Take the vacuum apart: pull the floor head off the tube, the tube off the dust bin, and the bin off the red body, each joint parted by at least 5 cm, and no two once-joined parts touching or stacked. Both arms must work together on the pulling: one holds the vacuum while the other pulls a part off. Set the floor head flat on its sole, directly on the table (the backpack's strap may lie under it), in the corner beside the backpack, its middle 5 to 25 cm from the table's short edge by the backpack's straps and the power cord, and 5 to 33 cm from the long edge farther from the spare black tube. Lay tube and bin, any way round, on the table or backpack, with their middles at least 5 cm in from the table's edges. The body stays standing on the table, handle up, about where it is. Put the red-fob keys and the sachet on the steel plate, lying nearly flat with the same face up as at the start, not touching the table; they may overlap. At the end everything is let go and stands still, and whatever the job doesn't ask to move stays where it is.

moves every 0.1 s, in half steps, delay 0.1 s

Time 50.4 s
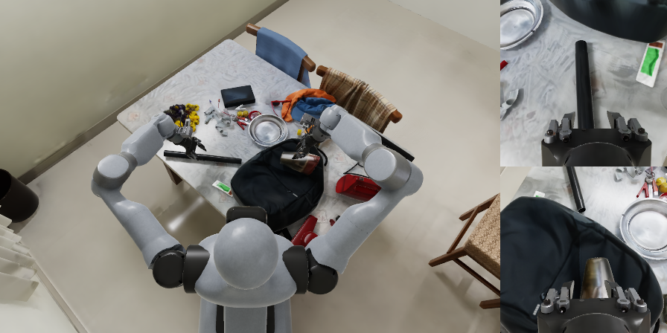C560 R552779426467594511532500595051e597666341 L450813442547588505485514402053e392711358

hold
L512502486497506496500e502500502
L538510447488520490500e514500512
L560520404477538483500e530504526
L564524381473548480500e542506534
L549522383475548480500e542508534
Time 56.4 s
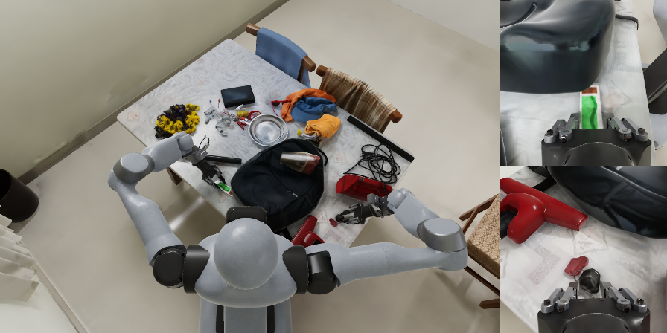C560 R608827369445583506511499599033e637699304 L474827406557573463445500416035e401719366

R497504494498500500467e503510495 L500504498500500500466
R497498494 L492502503
R497492494 L485500506
R497482496 L476500512
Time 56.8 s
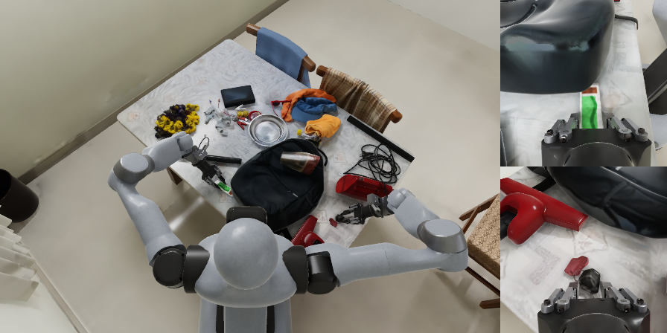C560 R608826369445583506511500599033e637699303 L474827406557573463445500417035e401719366

R496476499 L472500514
R496474499 L472500516
R495476497 L472500516
R497478496 L474500514e489516494
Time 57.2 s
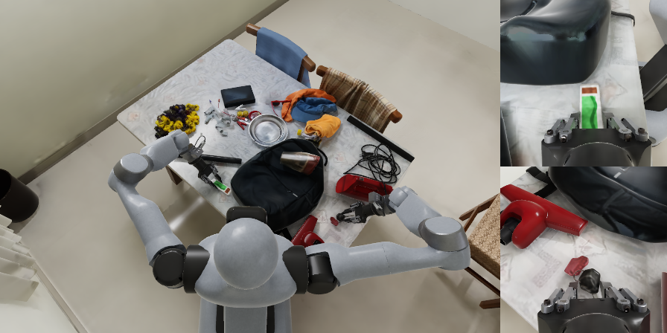C560 R608822369445583506511500599033e635695303 L469827408557573462445500417035e401720365

R495478497500504500490 L478494514e489514492
R494474501500506500490e492478487 L482490513
R492472501500506500490e492478485 L484486515
R490472502500508500490 L484484515
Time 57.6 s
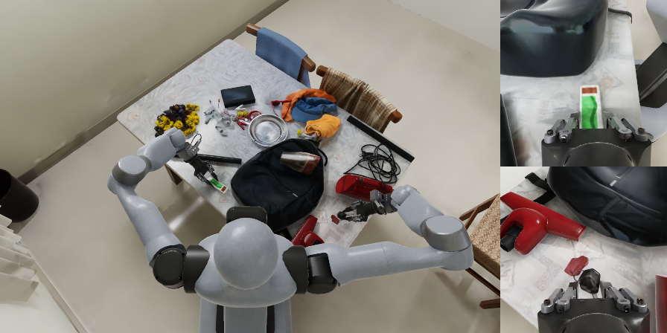C560 R608817369445583508514500599033e633690302 L464826410556573462445499417035e399722365

R492472501498508498490 L482484515
R494482499 L490488512
R489452506499512496490 L491458522502482500490
R484416515499524494490 L490424530502468500490
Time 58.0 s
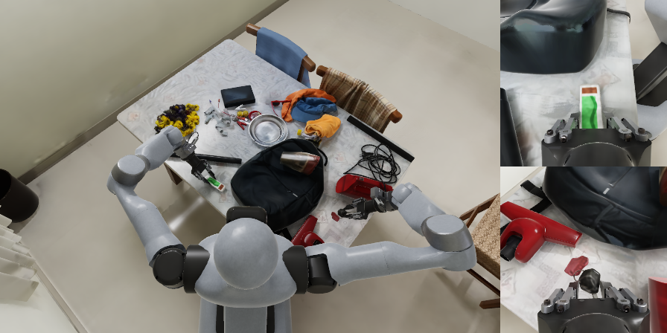C560 R607811370447584511520500598033e630684300 L462824412557573463447499415035e398721363

R481396523499528494490 L500408538502462498490
R477400520497530494490 L518412536502464498490
R485444508497518496490 L515448518502482500490
R491486497 L505478503
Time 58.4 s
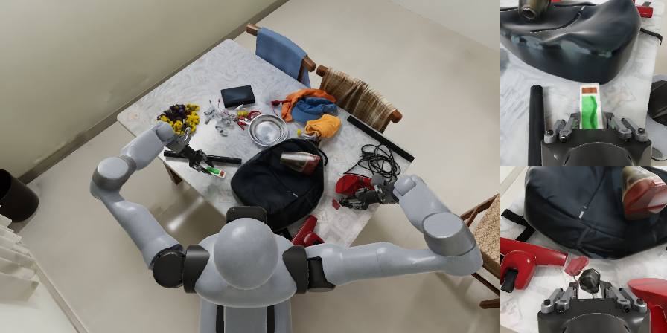C560 R604792375454587520539500592033e620669296 L462808419565573479470500405035e390713356

R495504495
R495502497
R498500498
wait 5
L507500507500498498490e502502502
L527496528502492498490e509504509
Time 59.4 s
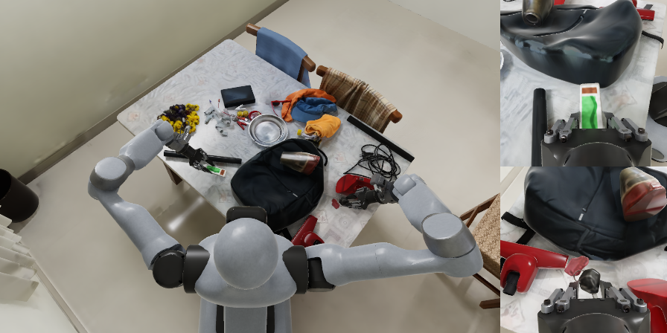C560 R603791375454587520540500592033e619667295 L463807419565573480470500404035e390712356

L554492558505484495490e519506519
L584484584508476489490e531508528
L599482604510470488490e540514534
L609482619510464488490e547518539
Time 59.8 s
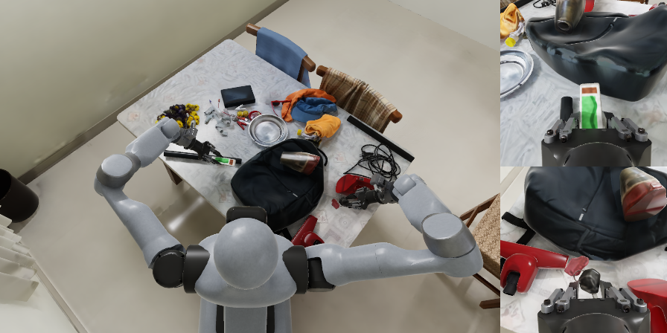C560 R603791375454587520540500592033e619667295 L475805433571571494486506401035e395713360

L619476629510460484490e555522544
L618478632508458487490e564528545
L615484630506454487490e570534544
L612488624502452488490e575536541
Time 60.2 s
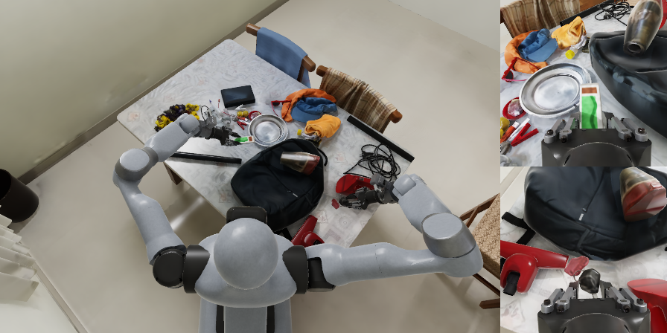C560 R603791375454587520540500592033e619667295 L498801461574563522518512403035e406718368

L602502608498452490490e579540538
L591510591497454492490e580540532
L580524571491456495490e579542528
L570534550488458498490e578542522
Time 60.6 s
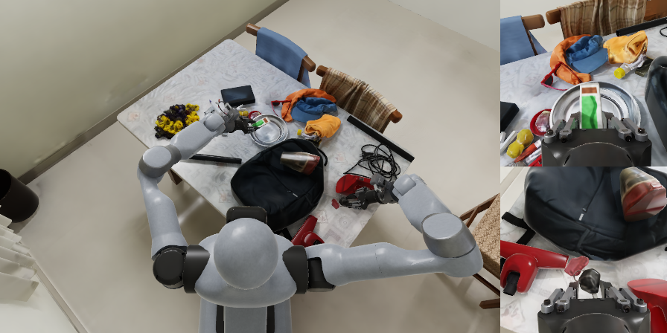C560 R603791375454587520540500592033e619667295 L516802483565560547553509416035e422725376

L563540529486462500490e575540517
L554544512484468502490e571538511
L548546499484472504490e564536506
L541544488486476504490e555530504
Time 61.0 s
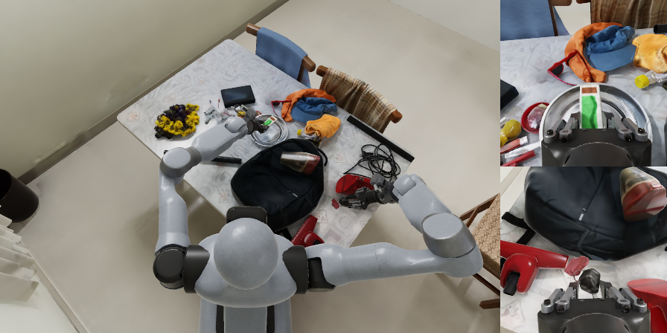C560 R603791375454587520540500592033e619667295 L527811489549567556574503432035e436733379

L533538481486484504490e543524501
L524528484490490504490e532518499
L515514494494492501490e518512499
L507506495e508506499
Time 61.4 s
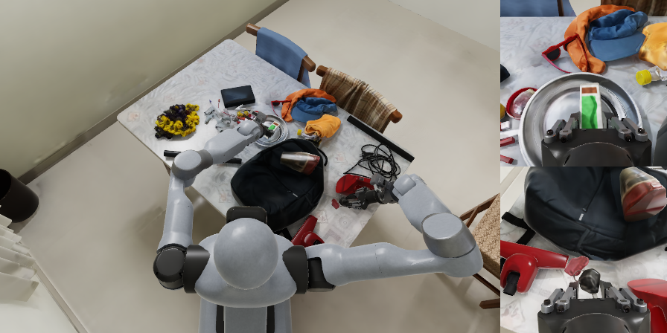C560 R603791375454587520540500592033e619667295 L532818486539573556581501441035e445737380

L506500499
hold
hold
L506500497
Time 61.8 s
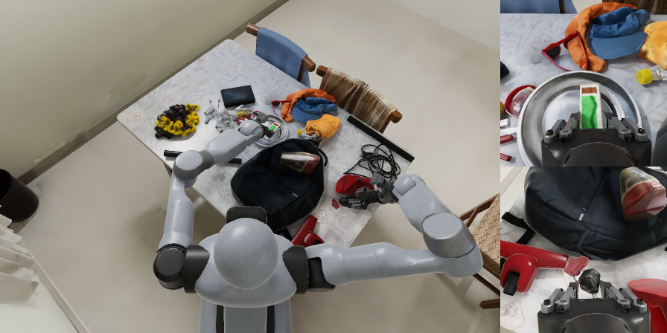C560 R603791375454587520540500592033e619667295 L533818486539574555581501442035e446738379

L506500497
L504500497
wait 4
L500516502
L498532502
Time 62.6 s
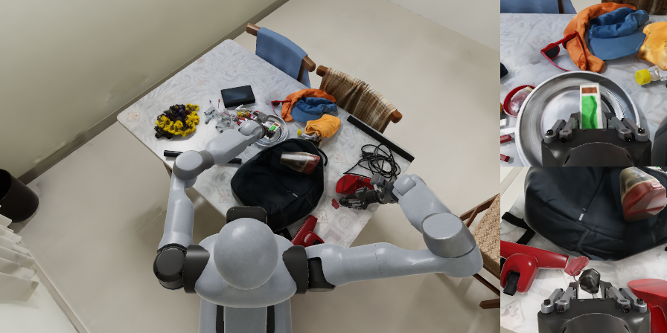C560 R603791375454587520540500592033e619667295 L533819486539573555581500442035e446738379

L496538501
L494532501e512496500
L496520503e510488502
L493510505
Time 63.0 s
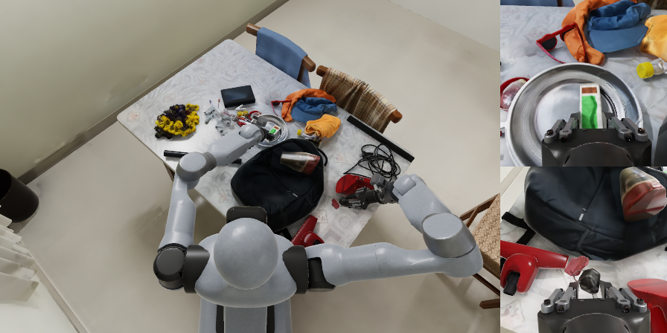C560 R603791375454587520540500592033e619667295 L534825485540574555582499442035e448740379

L495504505502500500517
L496502503502500500517
L496504499500500500514
L494502501
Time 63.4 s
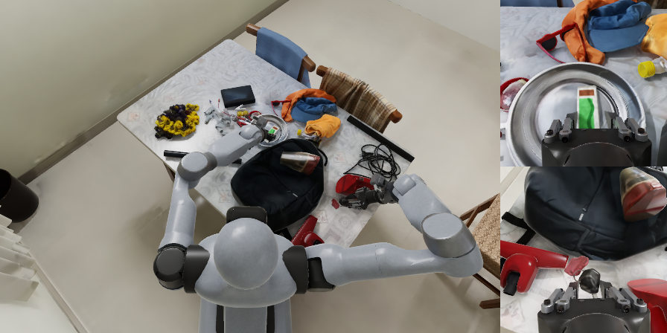C560 R603791375454587520540500592033e619667295 L534826486540573555581500442048e449739379

L494502503
L494502503
L496502501
L491464491
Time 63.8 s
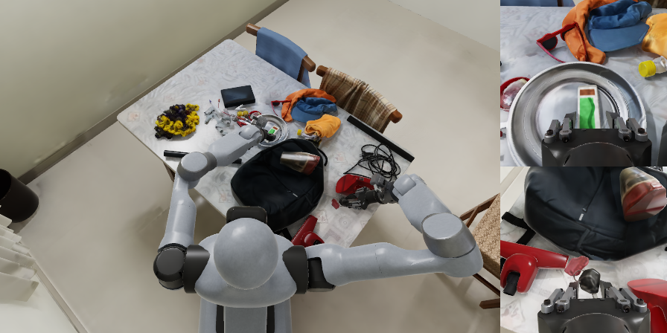C560 R603791375454587520540500592033e619667295 L533826486540573555581500442050e448738379

L483426482
L471406480500506500500e436422502
L461418474500510500500e431418497
L435438472501512504500
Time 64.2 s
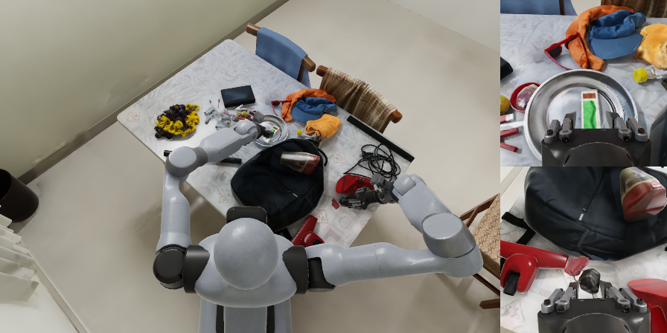C560 R603791375454587520540500592033e619667295 L528813482541574554580499441050e438729379

L428448467498514502500
L424448467498514502500
L424446467500512502500
L426448467500512502500e436428467
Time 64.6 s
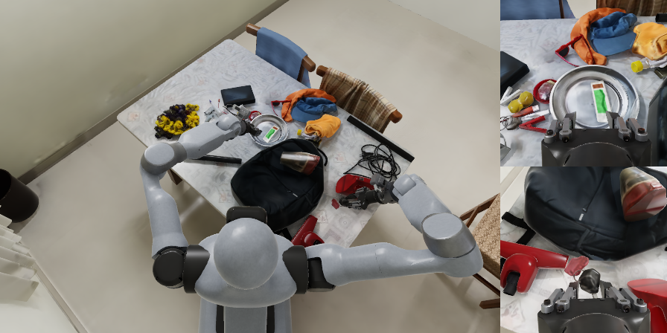C560 R603791375454587520540500592033e619667295 L513802476544575550575500434050e421717375

L426448467498514502500e446424466
L422446470499514504500
L419448472498512502500
L422450470498512502500
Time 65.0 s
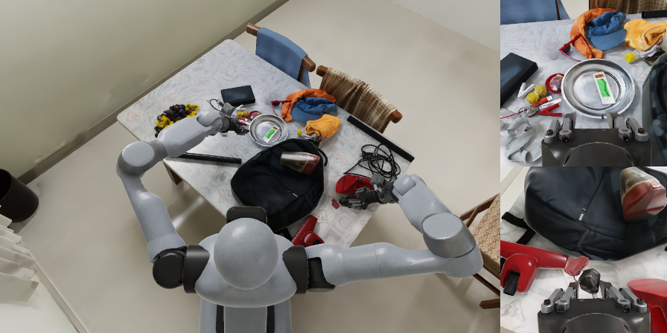C560 R603791375454587520540500592033e619667295 L497792469548576544568500426050e409705368

L421448472500510502500e459442456
L423446472500510502500e466438453
L418448470499512504500
L451468485500506502500
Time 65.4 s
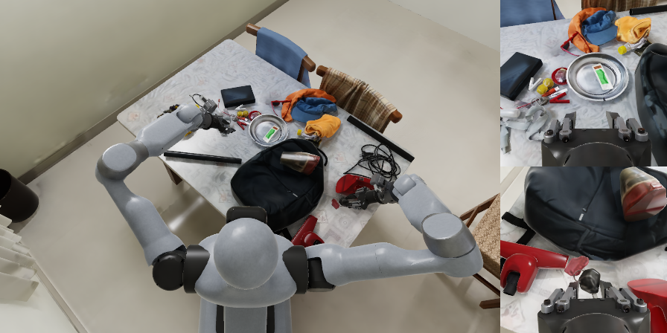C560 R603791375454587520540500592033e619667295 L481782463551577539561500420050e400696360

L484488500
L504500497
hold
hold
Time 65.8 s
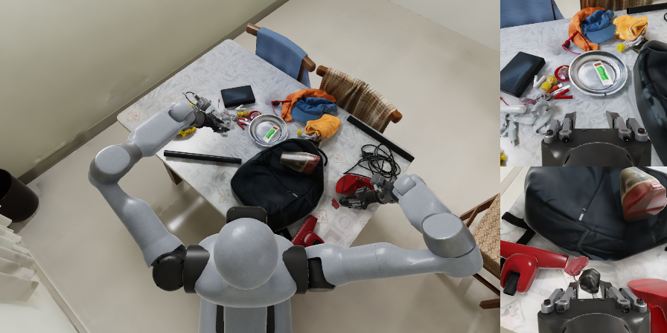C560 R603791375454587520540500592033e619667295 L477779462551577538560500420050e398694356

hold
R502498512502502500490e499500504
R507488543506508497490e494494515
R516474589511516492490e488488530
R523460632519524489490e481482545
R519448663522530488490e475482559
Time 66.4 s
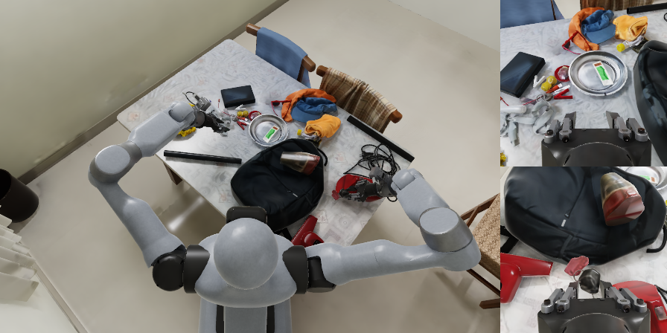C560 R605788387459586529549494587033e617666299 L477779462551577538560500420050e398694356

R510440683522532488490e471484573
R492436696523532490490e467488586
R470440701521534493490e462496597
R443450695518534497490e459504603
